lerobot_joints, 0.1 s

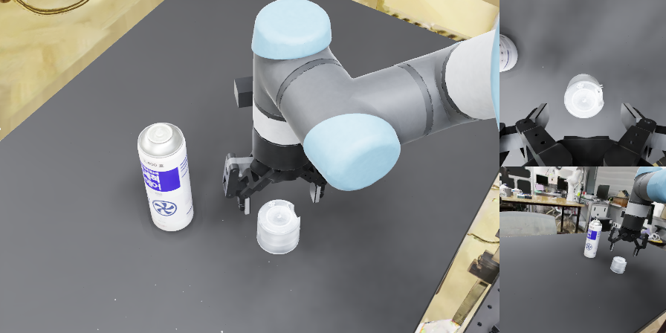R joints -208 -79 131 -141 -90 13, 436 -81 88, 0 0 -100, -65 -76 0, 85. Camera 157 344 800, 38 -49 -78, -79 -61 0
{"j1.pos": -208.1, "j2.pos": -79.4, "j3.pos": 130.6, "j4.pos": -140.9, "j5.pos": -89.9, "j6.pos": 12.5, "grip.pos": 100}

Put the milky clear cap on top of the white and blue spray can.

{"j1.pos": -208.3, "j2.pos": -76.3, "j3.pos": 131.8, "j4.pos": -145.4, "j5.pos": -89.8, "j6.pos": 12.3, "grip.pos": 100}
